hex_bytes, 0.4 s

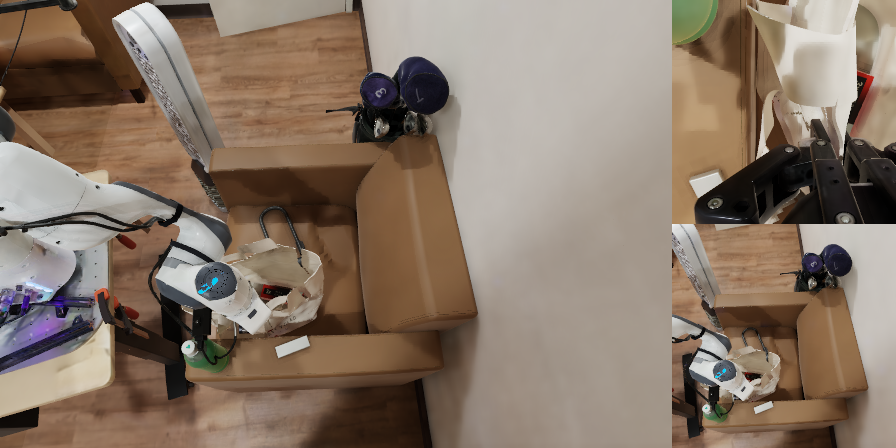R -226 993 246, -3 100 8, -9 -9 99, 9. Camera 1054, 0 89 45, 100 0 0

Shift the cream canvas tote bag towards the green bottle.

8057F984F800800800FFF
